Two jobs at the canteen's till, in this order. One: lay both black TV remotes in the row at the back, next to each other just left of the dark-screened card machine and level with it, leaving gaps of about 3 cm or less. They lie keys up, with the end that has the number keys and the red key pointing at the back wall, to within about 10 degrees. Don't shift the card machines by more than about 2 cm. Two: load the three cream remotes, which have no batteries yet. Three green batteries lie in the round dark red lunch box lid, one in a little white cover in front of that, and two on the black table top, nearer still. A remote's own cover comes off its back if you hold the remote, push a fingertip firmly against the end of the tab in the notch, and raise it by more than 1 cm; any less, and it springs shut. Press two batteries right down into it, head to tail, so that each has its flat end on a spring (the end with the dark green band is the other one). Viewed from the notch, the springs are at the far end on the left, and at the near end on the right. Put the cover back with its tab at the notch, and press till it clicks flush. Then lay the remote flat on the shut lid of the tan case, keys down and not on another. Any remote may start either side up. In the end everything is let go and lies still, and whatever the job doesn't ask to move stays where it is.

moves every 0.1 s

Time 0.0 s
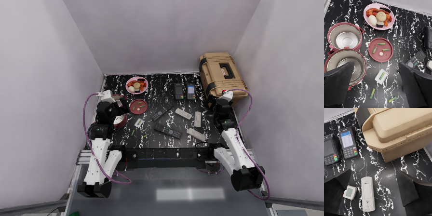C560 R586690372522537590595513471092 L435678360502539592597477507092

R492502502495496495477
R484505503489493491477
R477506505485490486483
R476500506485488484500
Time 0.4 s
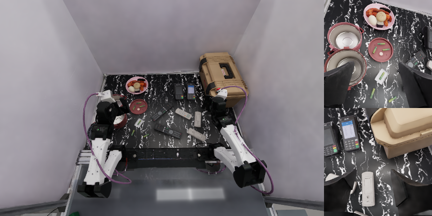C560 R580694373517546587598504479069 L435678360502539592597477507092

R480499505485488482500
R483498503485488482500
R482498504485487482500
R481500503485486482500
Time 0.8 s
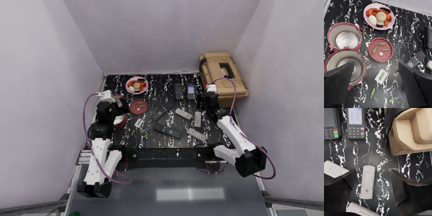C560 R572695375512557581599487495069 L435678360502539592597477507092

R481502503485485483500
R481502502486484483500
R481501503486483484500
R479501503486482484500
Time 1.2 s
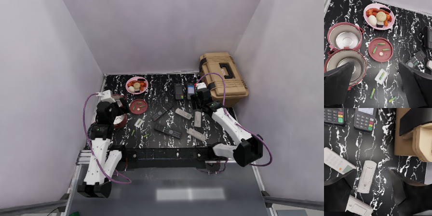C560 R565698376509568573595473514069 L435678360502539592597477507092

R477501503486480485500
R476503503486479486500
R476504502486478487500
R476503502486478488500
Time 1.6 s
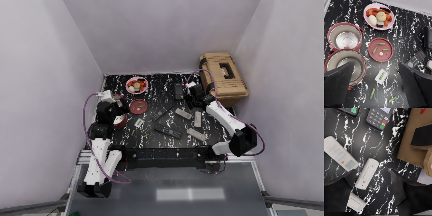C560 R557700378504577564587465536069 L435678360502539592597477507092

R475503502486477489500
R474503502486476490500
R474504501486475490500
R474504500487474491500
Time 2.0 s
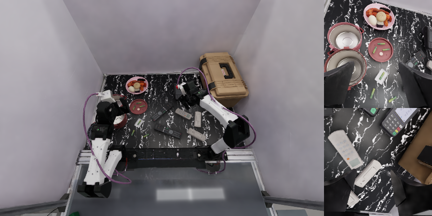C560 R549702380499584553573464558069 L435678360502539592597477507092

R474505500487474492500
R474505500487473492500
R474505501487473493500
R474505500487472494500
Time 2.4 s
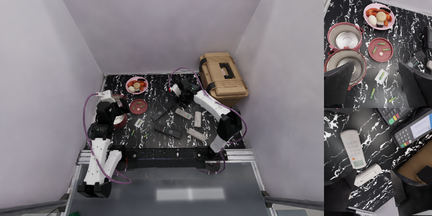C560 R542705381493590542555468577069 L435678360502539592597477507092

R474505499488472495500
R474505498488471496500
R473506498488471496500
R473507498488471497500
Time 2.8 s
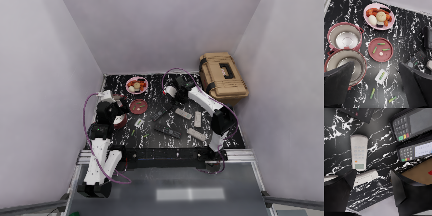C560 R535707382489594532536474590069 L435678360502539592597477507092

R473507498488470498500
R474507497488470499500
R474507496489470500500
R473507495489470501500
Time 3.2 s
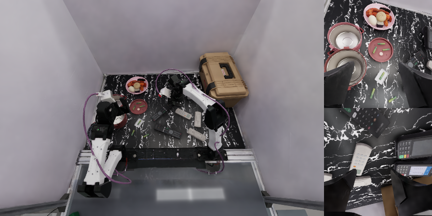C560 R527710384483597520511482598069 L435678360502539592597477507092

R473508494488469501500
R473509494488469502500
R474510494489469503500
R475510491488469504500
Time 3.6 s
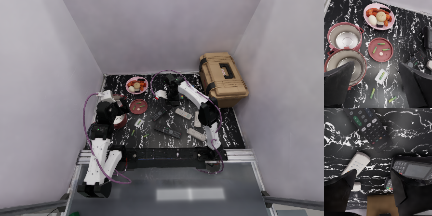C560 R519714386478597505482491598069 L435678360502539592597477507092

R475510491489470505500
R474510491489470506500
R476512490489470507500
R476513489488469508500
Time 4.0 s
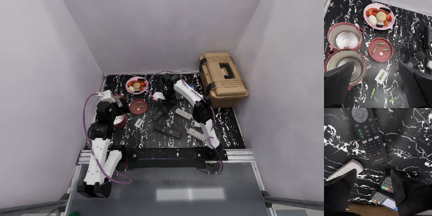C560 R512717388473596493458495591069 L435678360502539592597477507092

R480515487488470509500
R485515486489473509500
R490513485490478507500
R494509486492484505500
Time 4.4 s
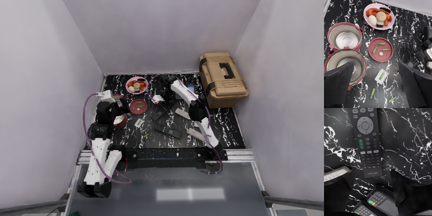C560 R507723388470594481438497579069 L435678360502539592597477507092

R495507489494490504500
R498507489494494503500
R499508489494497502500
R500511489494498501500
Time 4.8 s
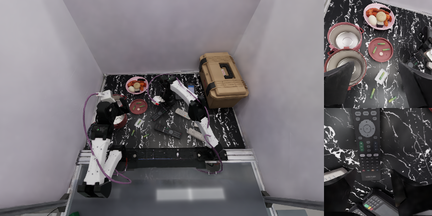C560 R506724387470593478434496575069 L435678360502539592597477507092

R501513489494498501500
R499509491496498501500
R499505492496499502500
R498500493497499502500
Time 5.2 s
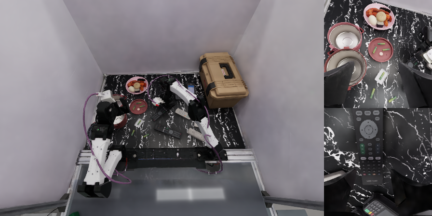C560 R507728387471593477434498575069 L435678360502539592597477507092

R499499492496499502500
R499497492496499502500
R500497491496499501500
R500498492496499501500
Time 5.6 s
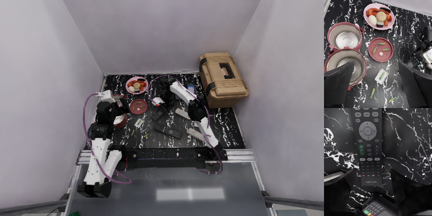C560 R506728387470592476434497575069 L435678360502539592597477507092

R500498494
R501498495
R501498496
R501499498
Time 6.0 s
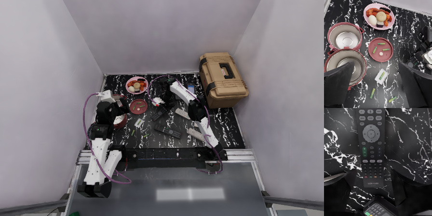C560 R506728385469591473433499574069 L435678360502539592597477507092

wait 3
R500499502
hold
hold
R500499502
R500499502
hold
hold
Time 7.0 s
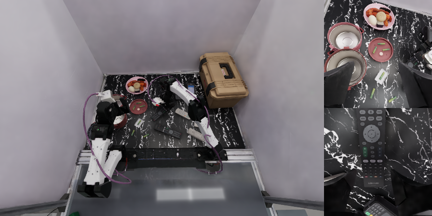C560 R506728385469591473433499574069 L435678360502539592597477507092

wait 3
R501507500
R501512500
R501513499
R501515499
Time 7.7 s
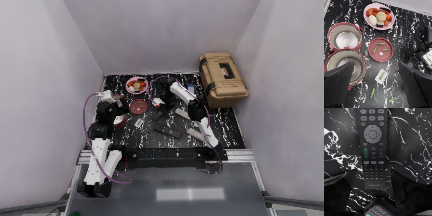C560 R506730384470591472433501574069 L435678360502539592597477507092

R500513501
R500513501
R500509501
R500509501
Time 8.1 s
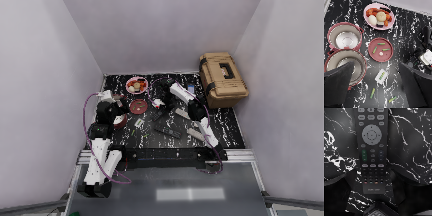C560 R506733384470591472433500574069 L435678360502539592597477507092

R500509501
R500511501
R501511500
R500508500
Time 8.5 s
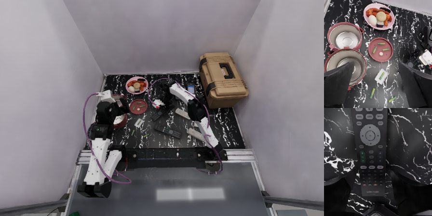C560 R506734385469591473433499574069 L435678360502539592597477507092

R501506500
R501505499
R501504499
R501504499501500500460
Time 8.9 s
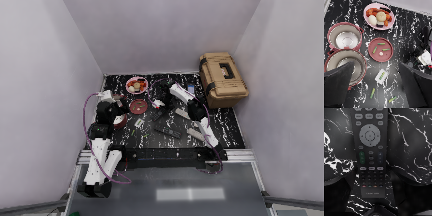C560 R506736385470591473433500574063 L435678360502539592597477507092

R501503499501500500460
R500499501501500500460
R500498501501500500460
R500498500501500500460
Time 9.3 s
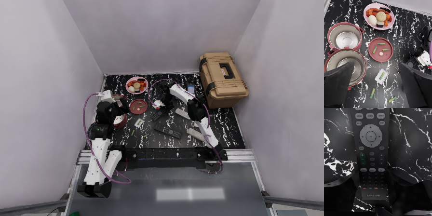C560 R506737384469591473433500574050 L435678360502539592597477507092

R500498500501500500460
R500498500
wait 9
R500498501
hold
hold
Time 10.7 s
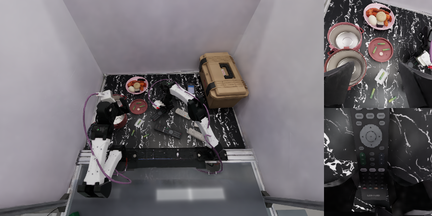C560 R506736384469591473433499574050 L435678360502539592597477507092

hold
hold
hold
hold
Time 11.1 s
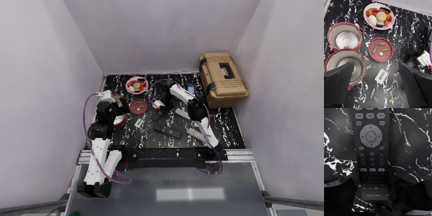C560 R507736385470592474433499574050 L435678360502539592597477507092

R500488500 L510503496496505505476
R500476500 L521507492492510510476
R499464500 L529510488488515514483
R498457499 L528507487488516517500
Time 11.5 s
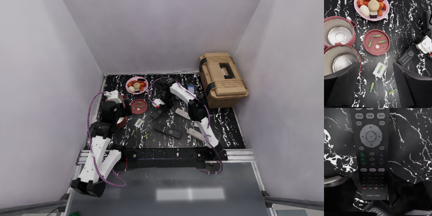C560 R506732386469592476433497574050 L442682358510546588598482499069

R507467491497508497490 L523504487489516518500
R516480483495516493490 L522505486490516518500
R523492478494523490490 L522507486490517518500
R523494480495527490490 L522508486491518517500
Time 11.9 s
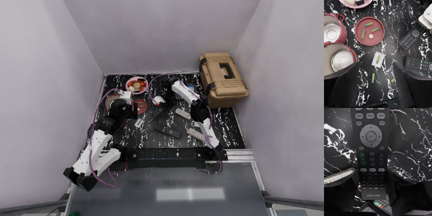C560 R510722383472593478443502582050 L453686354519561577598497478069

R520492487498529492490 L522508487492519516500
R517492492500530493490 L523507487492520515500
R517494494500530493490 L524507488493522514500
R518495495500530494490 L525506489493523513500
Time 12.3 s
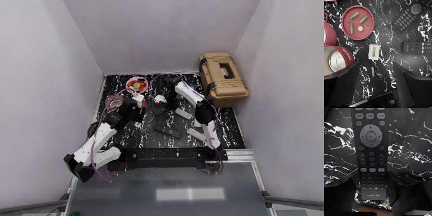C560 R516718379475596486466505594050 L461692351524573565590508458069

R519495500501531494490 L525506489494524512500
R520496503501531495490 L527507489494525511500
R517496512502532495490 L529509488494527509500
R516499519502532496490 L530509488494527508500
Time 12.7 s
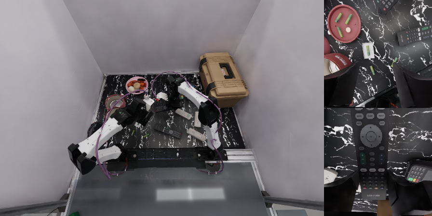C560 R521716379477597493490505599050 L469697349527580554579513440069

R510503524502532496490 L530508489494528506500
R505504528502532497490 L532508489494529505500
R499506532503531498490 L532509489495530504500
R496514532502531498490 L533509489495531503500
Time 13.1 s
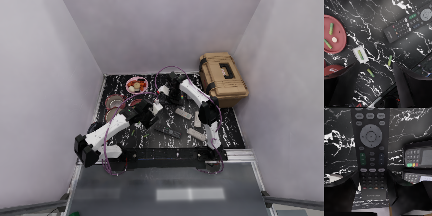C560 R523712386480598505522499598050 L478703345533587537558513419069

R497521530500532498490 L534509490495531501500
R496523529501532498490 L535508492496531499500
R494521531502532499490 L537508493496531497500
R493519532503532500490 L538508494497532496500
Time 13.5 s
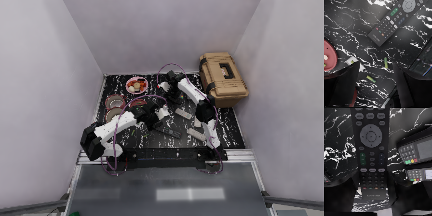C560 R522715391484598511544498590050 L484710342536591522537508407069

R492519533504532501490 L539508495497532494500
R493521532504533502490 L539508495497533493500
R493522532504533502490 L539508494497533491500
R493522533505532503490 L539509494497533490500
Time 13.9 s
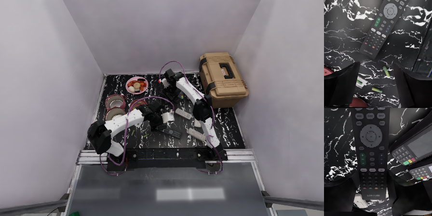C560 R519717399487597519570495571050 L493717341540592504507501400069

R492522534506532503490 L539509494497533489500
R492523533506532504490 L540510493497533488500
R492522533506532504490 L540510494497533487500
R492523534507532505490 L539510493497533486500
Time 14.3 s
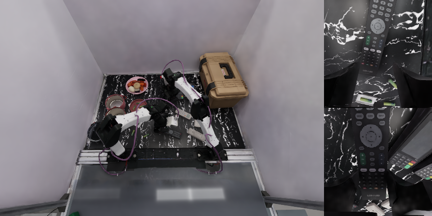C560 R517720405490596527587495549050 L502725340543589488480496402069

R492524534507532505490 L531513495498525487500
R493526533508532506490 L522515495499517489500
R493528532509532507490 L516508496499511491500
R494530530509532507490 L510504494499507493500
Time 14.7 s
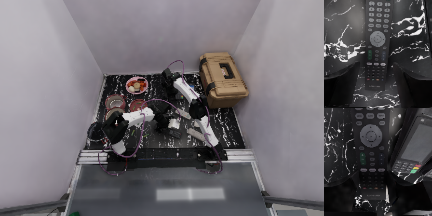C560 R514723411494593535597498523050 L507729341547587482466499406069

R496528524507524505490 L507501493498506495500
R498522519505516503490 L505500492497505496500
R499519516504509501490 L504499491497504497500
R501518513503506500490 L503499491496504497500
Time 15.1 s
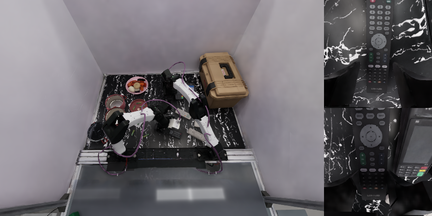C560 R513725414495592539600502509050 L508729340548586481464500407069

R502525511502504499490 L502499492497503498500
R502530509501503499490 L501500494497502499500
R502527508 L499500496
R501523509 L499501497
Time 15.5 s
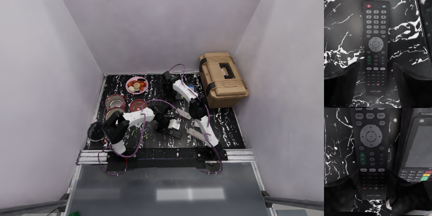C560 R513729414496592539600501507050 L509729339550584479462499407069

R501519510 L498501498
R501521508 L498501499
R502522507 L498501499
R502522507 L498501499
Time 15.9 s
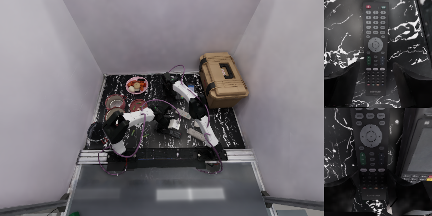C560 R513732415496592540600501507050 L509729339550584478462498407069

R502519507 L498501500
R502518507 L498501500
R503516506
R503514506500501499514
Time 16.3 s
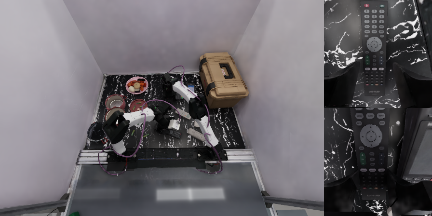C560 R513733415495591540600502507050 L508730338549584477462497408069

R503513506500501498512
R503514505500501498512
R503514505
R503512504
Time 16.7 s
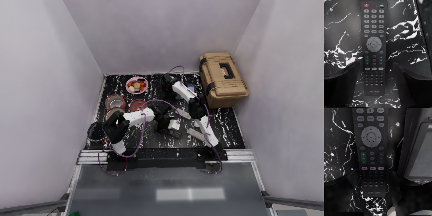C560 R513735416496591541600501507061 L508730338549584477462497408069

R503509503
R502504502
hold
hold
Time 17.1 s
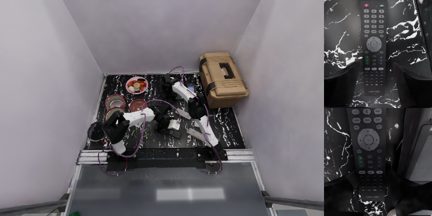C560 R514736416497591541600500506061 L508730338549584477462497408069

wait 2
L503505502501500499500
L504509504502500499500
L504510504
L504512504
L503512503
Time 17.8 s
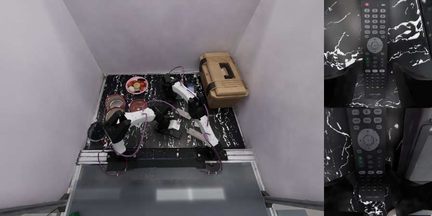C560 R514736416497591541600500506061 L509732339549584477462497408069

L503512503
L503513503
L503513503
L503512503
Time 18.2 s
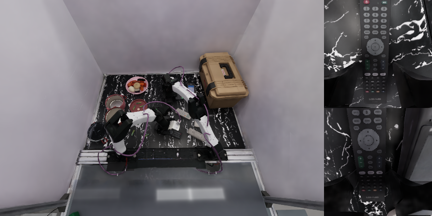C560 R514736416497591541600500506061 L509735339549584477462497408069

L502510503
L502507503
L502505502
L502503502
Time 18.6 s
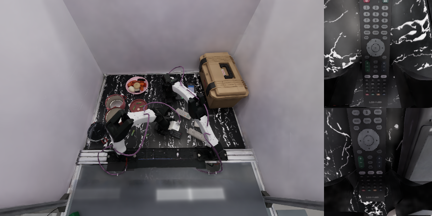C560 R514736416497591541600500506061 L509736339549584478462498407069

L502503502
L501503502502500499460
L501503502502500499460
L501503501502500499460
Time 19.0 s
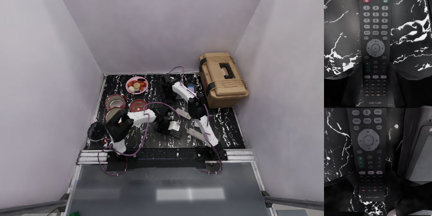C560 R514736416497591541600500506061 L509736339550584478462498407050

L501503501501500499460
L501503501501500499460
L501503501501500499460
L501503501
L501503501
L501503501
L501502501
L501503501
L501503501
L501503501
L501503501
L501494501
L501485501
L501477501
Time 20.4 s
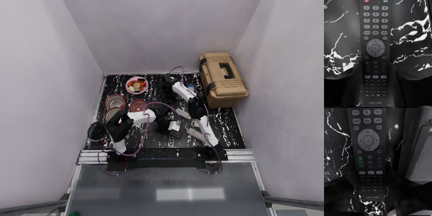C560 R514736416497591541600500506061 L509736339550584478462498407050

L501468501
R500492500 L487463504501493502490
R500484500 L475459507501486504490
R500483500 L475465507501486504490
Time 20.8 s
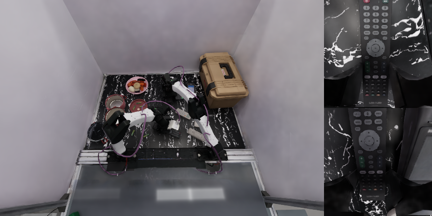C560 R513735417497591541600500506061 L506730339548585480466497406050

R501478499 L469466511499482506490
R502476497 L463470513498478508490
R502473496 L459466518498474510490
R502471496 L460457523499472509490
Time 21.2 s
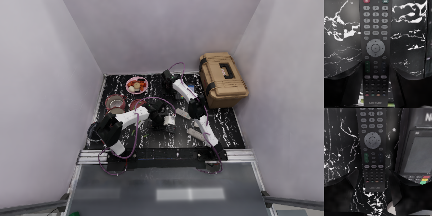C560 R513727418496590543600501506061 L496725342543589487485493401050

R511478482497496499500 L468456524500475507490
R520486468496492498500 L472460522500477505490
R527490455494488497500 L474465518500480505490
R516473472501489501500 L480472511500485504490
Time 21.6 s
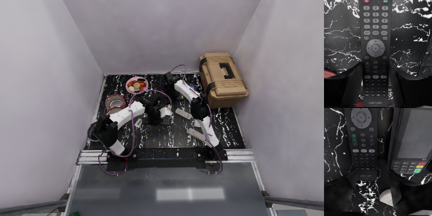C560 R519728408499594534599497511061 L489717349540592496506493400050

R514467476504488503500 L483470514501485503490
R512472475505487503500 L484469517501484503490
R516478464502485502500 L482466522502481503490
R510475474504487503500 L485472518502484502490
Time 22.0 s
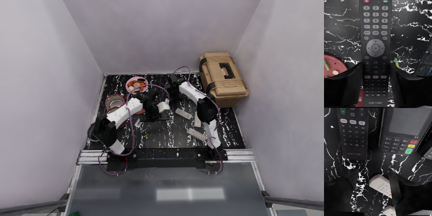C560 R525724398497595531598497521061 L485710355538593502519495402050

R507472476505486504500 L486476519501484503490
R507475473505486504500 L487479520499484504490
R512479462503484503500 L487475526500482504490
R508480470503487503500 L489479522501485502490
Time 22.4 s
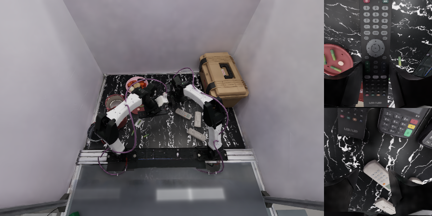C560 R530721389492595530595497532061 L483706361534594508532496405050

R504479470503486504500 L489481521501484502490
R502482467503486504500 L490482522500483503490
R505486455502484502500 L491480529501481503490
R503487463502487502500 L492482525501484502490
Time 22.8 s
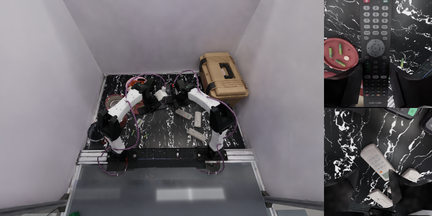C560 R534718379489595529591498540061 L482703368531594512545497411050

R496487464503485503500 L492485524502483502490
R492491461503484503500 L493485525502483501490
R494498451501483502500 L495485531502481501490
R494496461501486503500 L494486526502484501490
